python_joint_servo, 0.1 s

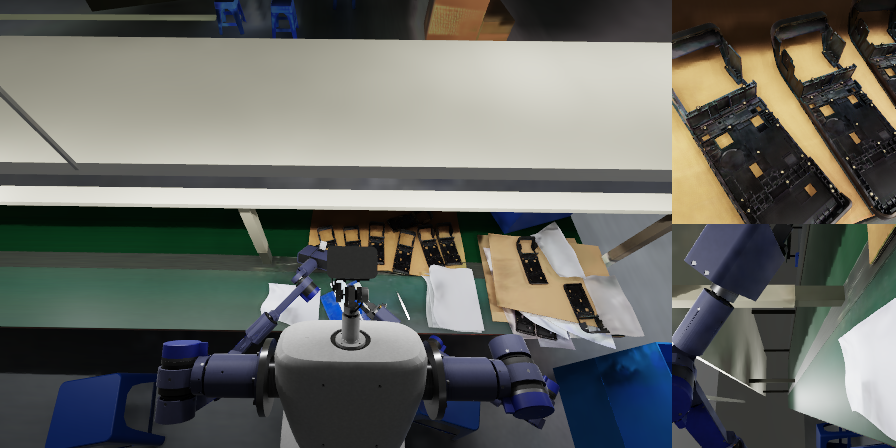R joints -60 56 43 -112 29 -13 72, 300 -74 160, 67 74 -2, -1 -2 -100, 81. L joints 25 99 -46 -87 11 57 -34, 551 67 142, 72 -37 -59, -34 -93 16, 82. Camera -94 32 1398, 52 0 -85, 1 -100 0
right.servo_j([-1.054, 0.979, 0.758, -1.961, 0.503, -0.231, 1.248])
right.gripper.move(0.081)
left.servo_j([0.431, 1.721, -0.803, -1.524, 0.189, 0.986, -0.593])
left.gripper.move(0.082)

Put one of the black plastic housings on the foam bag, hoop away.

right.gripper.move(0.082)
left.servo_j([0.418, 1.733, -0.802, -1.502, 0.185, 1.006, -0.603])
